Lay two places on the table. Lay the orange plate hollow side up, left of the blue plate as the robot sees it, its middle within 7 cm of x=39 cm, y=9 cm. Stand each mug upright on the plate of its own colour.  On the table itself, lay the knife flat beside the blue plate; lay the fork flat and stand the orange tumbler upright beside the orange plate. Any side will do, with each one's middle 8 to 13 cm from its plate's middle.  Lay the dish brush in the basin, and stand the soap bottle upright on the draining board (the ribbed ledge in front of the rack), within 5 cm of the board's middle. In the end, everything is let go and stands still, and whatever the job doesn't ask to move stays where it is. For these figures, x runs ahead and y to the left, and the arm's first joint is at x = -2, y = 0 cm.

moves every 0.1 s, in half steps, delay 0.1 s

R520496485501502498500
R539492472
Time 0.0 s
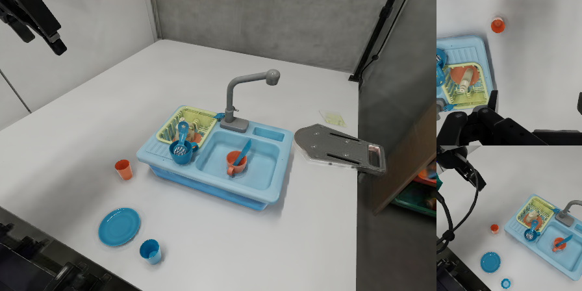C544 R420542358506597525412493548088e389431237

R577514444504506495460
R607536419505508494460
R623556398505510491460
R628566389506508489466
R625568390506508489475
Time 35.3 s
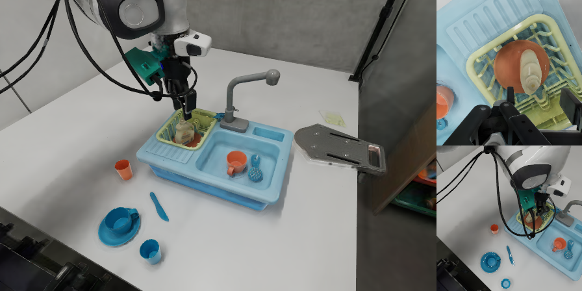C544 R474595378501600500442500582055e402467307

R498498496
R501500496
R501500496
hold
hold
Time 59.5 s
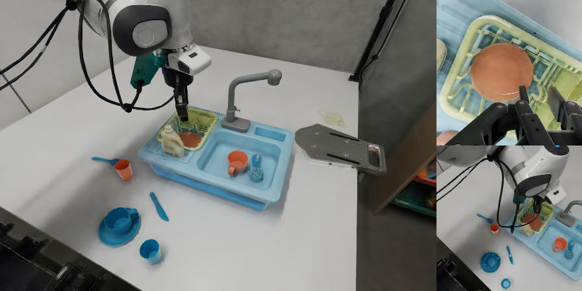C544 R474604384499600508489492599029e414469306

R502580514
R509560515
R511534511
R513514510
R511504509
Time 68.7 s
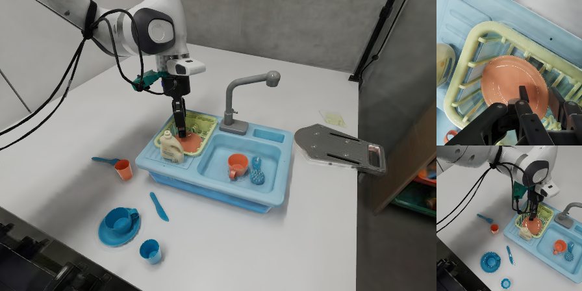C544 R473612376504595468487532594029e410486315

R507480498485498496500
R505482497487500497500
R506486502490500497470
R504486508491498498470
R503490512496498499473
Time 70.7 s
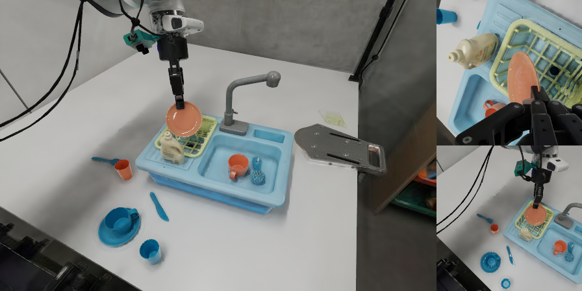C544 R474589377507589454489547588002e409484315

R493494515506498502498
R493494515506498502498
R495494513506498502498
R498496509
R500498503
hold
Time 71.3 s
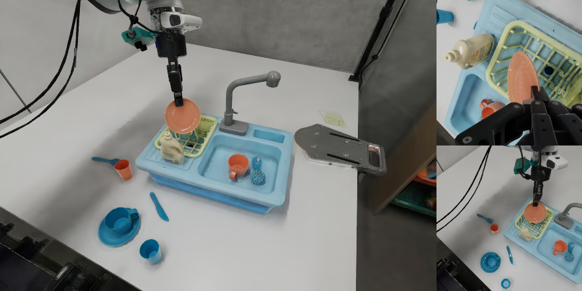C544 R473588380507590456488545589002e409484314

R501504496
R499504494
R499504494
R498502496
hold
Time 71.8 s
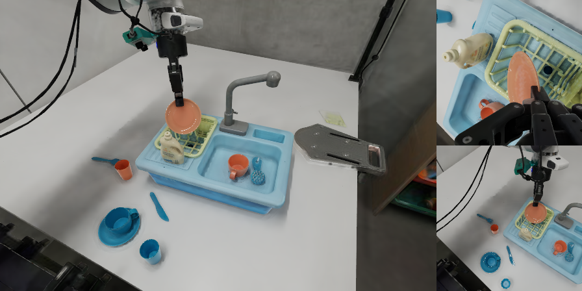C544 R473589380507590457488544589002e409483314

hold
hold
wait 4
R482482494496496499498
R464466484494494498498
R420480465487486495498
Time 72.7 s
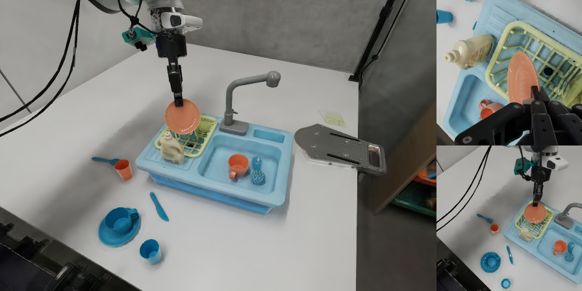C544 R472588379507590456487544589002e408482314

R383498449481480492498
R357520433477474490498
R349536427477474487498
R351540424476474486498
R360538423478476486498
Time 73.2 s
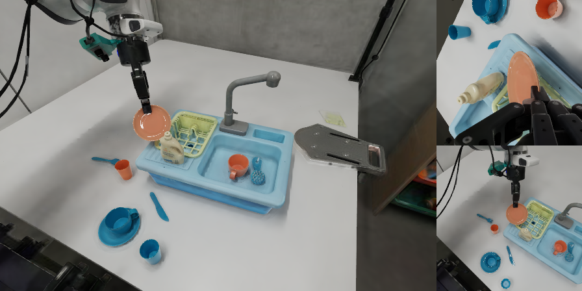C544 R449590371517583447474555579002e394475312

R367534426478476486498
R371532432481476485498
R373530436481476485498
R373532438481476485498
R384540444484478485498
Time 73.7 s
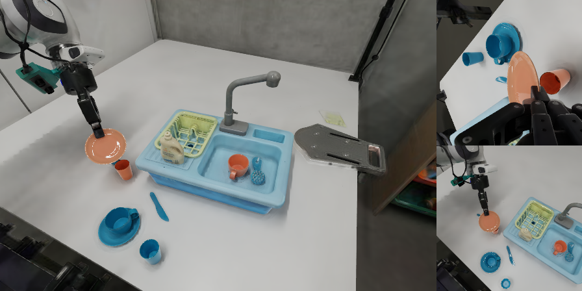C544 R419599358532573440464569563002e377473309

R393548449484480485498
R432570467488488486498
R470590484493494487498
R504602501496500489498
R523610516500502490498
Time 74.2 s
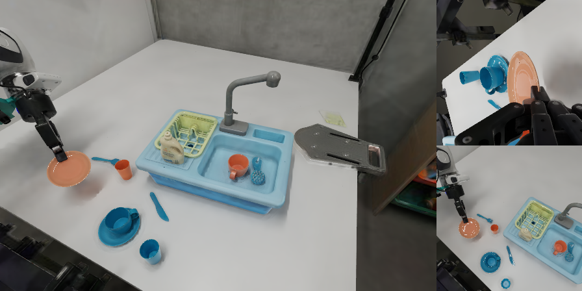C544 R398610347543566438458575551002e366476308

R526592525502504491498
R522576527502506491498
R516560528503508492498
R512552530503508492498
R511540529504508495498
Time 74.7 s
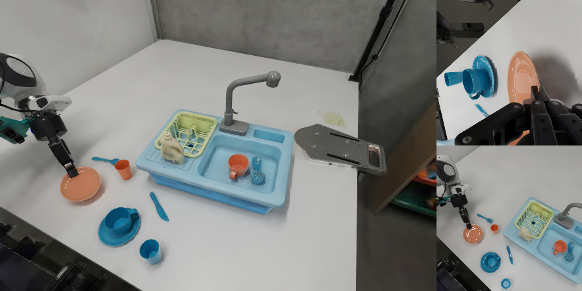C544 R400623346545564438459577549002e365486312

R510530526504508495498
R510522523504508495498
R510518520504508495498
R510516520504508495498
R510516520504508495498
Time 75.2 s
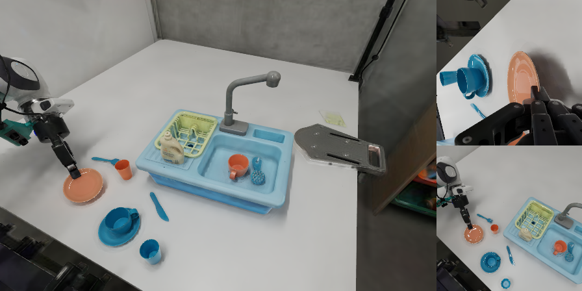C544 R400626347546564438459577550002e365489313

R509514517502506497514
R504510514501504498514
R498504509501504498512
R496498505
R496494499
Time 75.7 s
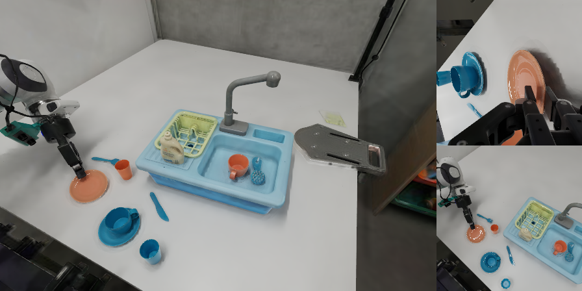C544 R402629349545565438462576553016e366492314

R497492498
R498492496
R501494496
R501496496
R500496497
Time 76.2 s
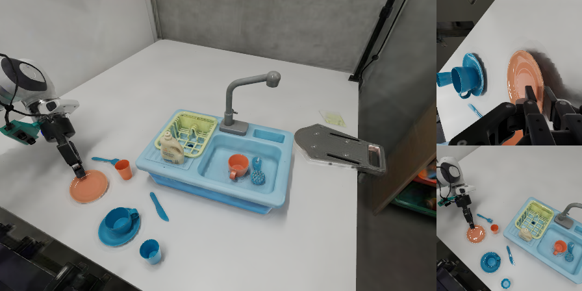C544 R401628350545565438463576553015e366493314

R500496497
R500496497
R500506500
R499514502
R495518509500500500508
R489520517500500500508
R485518526500498500507
R481514531
R480512532
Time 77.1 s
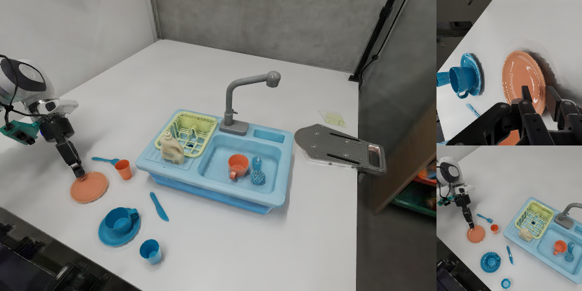C544 R400629351545565438462576552024e366494315

R477510533
R483512525
R489512517
R495514509
R498514506
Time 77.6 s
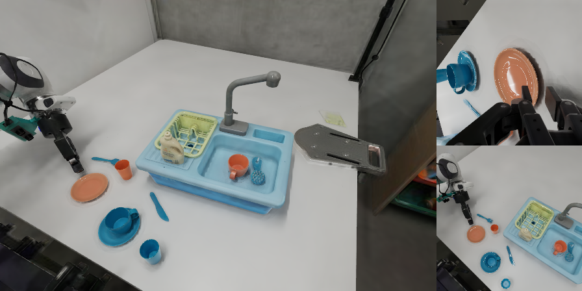C544 R397629355545564439462576552024e365497315

R499512504
R499512504
R499510504
R498508503
R499504502
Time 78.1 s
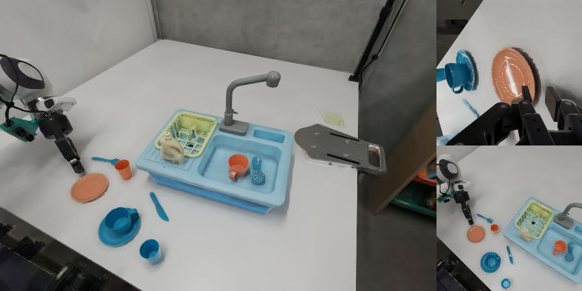C544 R397630355546564438462577552024e365498315

hold
hold
hold
hold
hold
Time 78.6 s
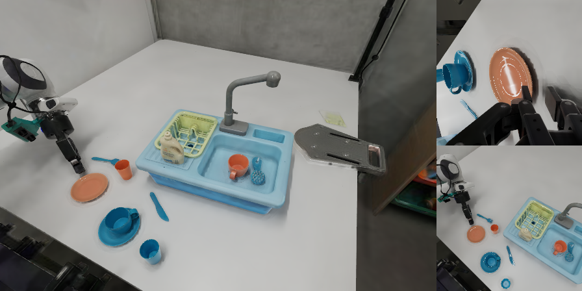C544 R397631356545564438462577552024e366498315

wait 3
R500466500
R499432502
R498392503
R499358504
R507340498
R513334490
R536342477506488505500
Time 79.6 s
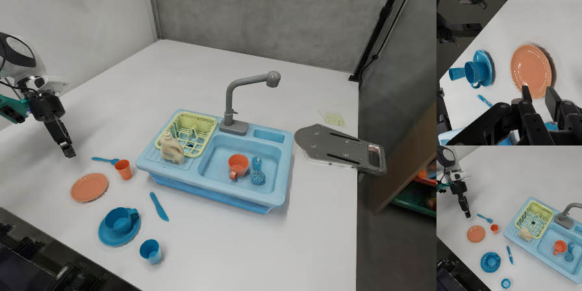C544 R395613359543565437464576553024e367488313

R554352466510484510500
R592374448518476516500
R619398436527470524500
R640426419532466530500
R645446406534464534500
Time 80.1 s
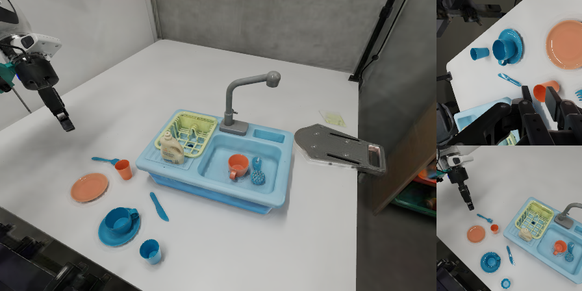C544 R409590357545572447456570556024e373464301

R645458400537462537500
R638462402539460538500
R631464407540460539500
R625462412540460539500
R621460420542458538500
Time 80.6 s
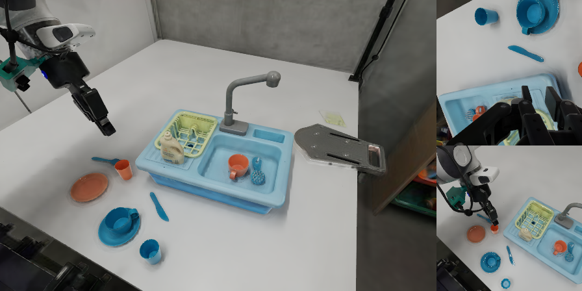C544 R441583344539588472434548558024e390443281

R620460424542458538500
R620460429543458536500
R607464442539462531500
R578470459533470523500
R560490476526472518500
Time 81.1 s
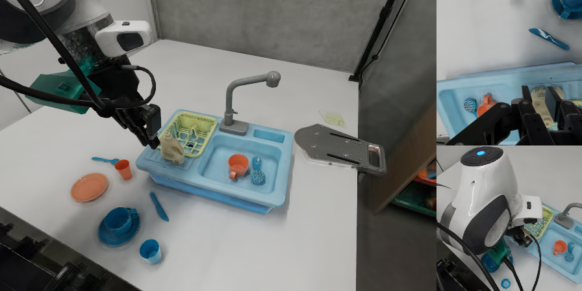C544 R468578330521598499416519551024e405435263

R545506485523476513500
R552520485523476510500
R560528481521478506500
R562566483516480502500
R564598487511484499500
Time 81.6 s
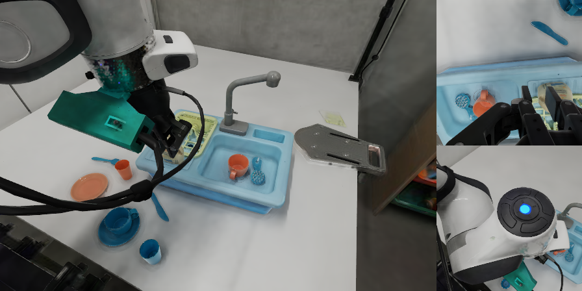C544 R476580326508599515410500544024e409436263

R551628497504486495500
R542650502498490493500
R532656508496492492500
R529654508496494492500
R527620511498494493500
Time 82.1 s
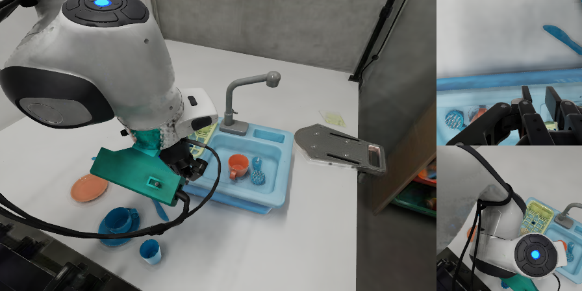C544 R479601325505598520408497540024e422446277

R526586513498496493500
R524546519499496492500
R520518523500496490500
R514504524500496490500
R511498519499496492500
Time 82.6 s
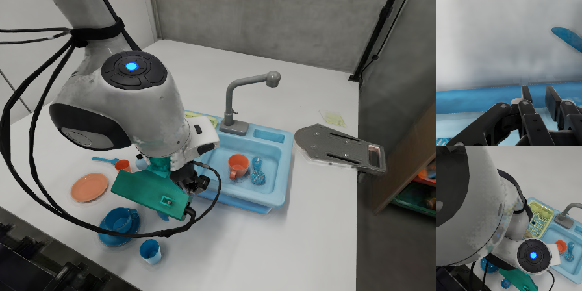C544 R480615328504598520408496539024e432457284

R510500513497498490500
R509502515496498492500
R509502517496498492500
R508500522496498492500
R509500525498498493500
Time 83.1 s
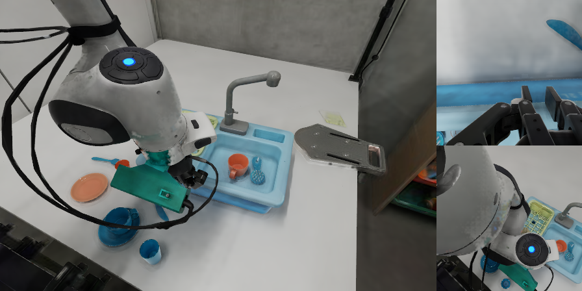C544 R479615331505598520408496538024e431457286

R510500526498498493500
R512502520498498493500
R516502512498498493500
R518502506498498493500
R520502503498498493500
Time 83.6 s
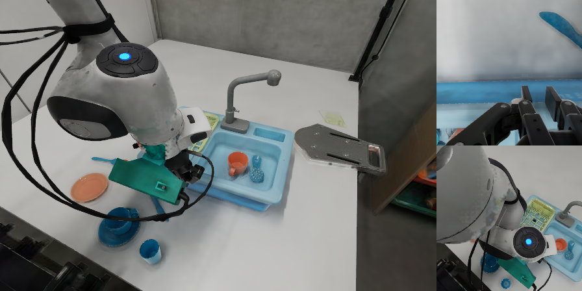C544 R477614334505598520408497539024e429457288

R520500503498498493500
R520500503498498493500
R520500503498498493500
R516500502
R512500501
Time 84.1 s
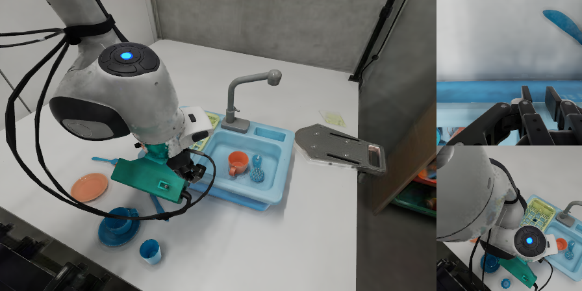C544 R478615335506598520407498538024e429458288

R507500501
hold
hold
hold
hold
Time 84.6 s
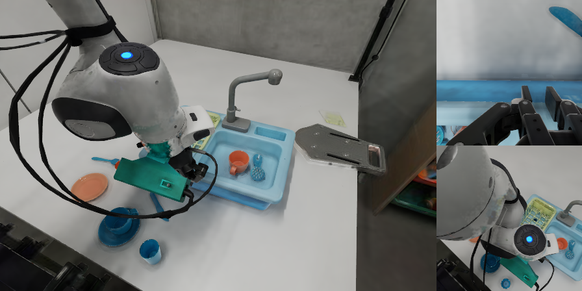C544 R480615335508598519407500538024e429458289

hold
R498470493
R497442490
R516412500499492502500
R527386508498482506500
R553396529497472508540
R575420546494464511540
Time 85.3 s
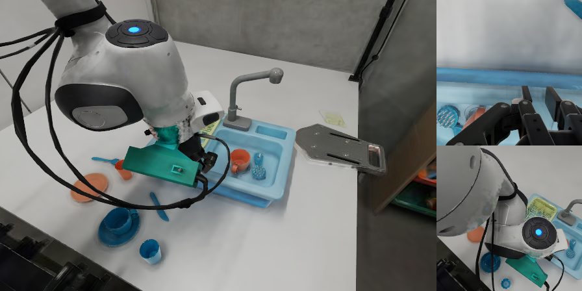C544 R487606337510598517406504533025e424455289

R595454554491460511540
R610482558487456510540
R613514560485456509535
R614538562485454509526
R582564544488466509518
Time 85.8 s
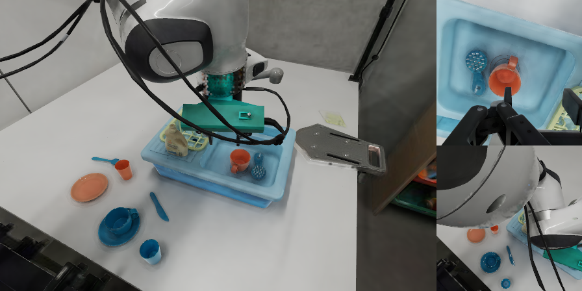C544 R506594349504599514400503509064e427457289

R550580527492476507509
R519570512497486508500
R498548503498490509500
R492522501501492508500
R490506500501494508500
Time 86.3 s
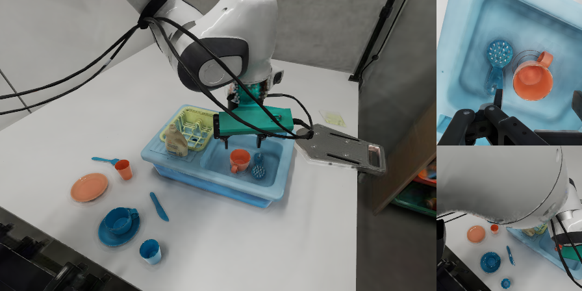C544 R515604353503599510400503499078e434469295

R488500496501494508500
R487502495501494508500
R486504492501496508500
R489502494501498506500
R492500497
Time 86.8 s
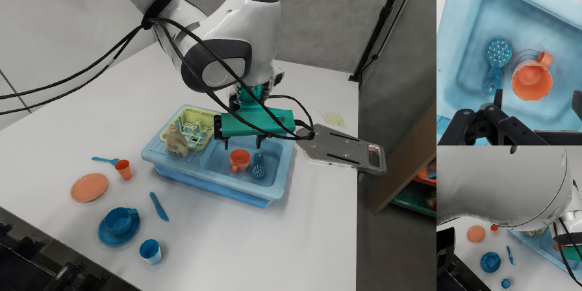C544 R515605353501599510400501496078e435470295

R493496499
R493496502
R496496502
R497494500
R498494499
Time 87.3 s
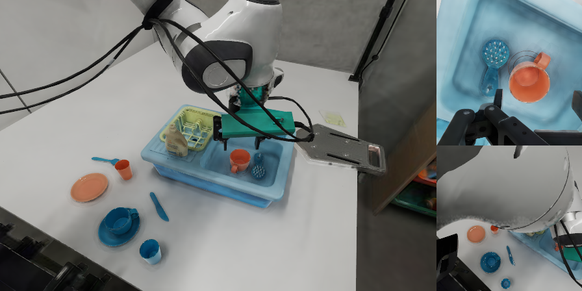C544 R514605353500599510400500496078e436470295

R498496499
R497498498
R497500498
R498500496
R498500496
R498500496
R498500496
R498500496
hold
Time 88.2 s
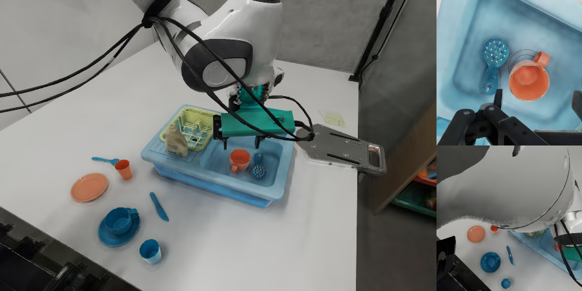C544 R514605353499599510400500496078e435470295

hold
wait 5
R502526507
R503552512500496500500
R506574518
R510590523
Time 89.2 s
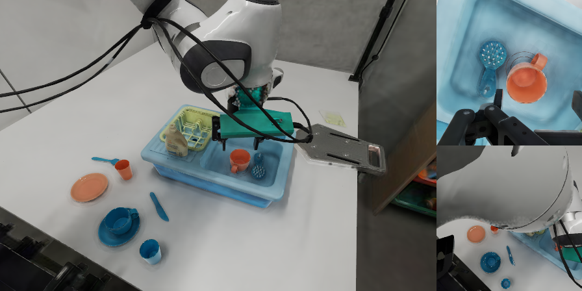C544 R513606353499600510400499496078e436470295

R517588526
R525578527502496497500
R527556524504496498500
R527538524505496497500
R526524523505498497500
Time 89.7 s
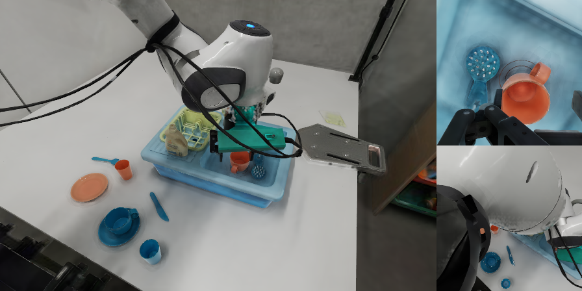C544 R512617353498600508400499494078e438477298

R520522520
R518522519
R516522518
R516520512504498498460
R512516507503498500460
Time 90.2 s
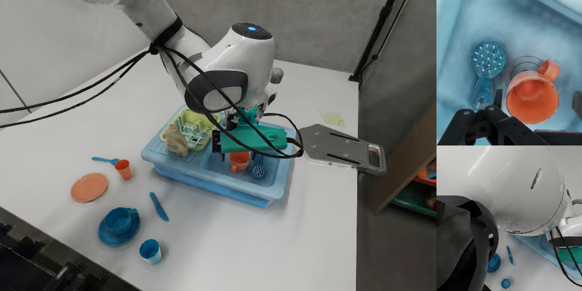C544 R513618355499600509400499494077e439479298

R509508505501500498460
R505500504500500500460
R499496502500500500460
R496498499500500500460
R494498498499500502460
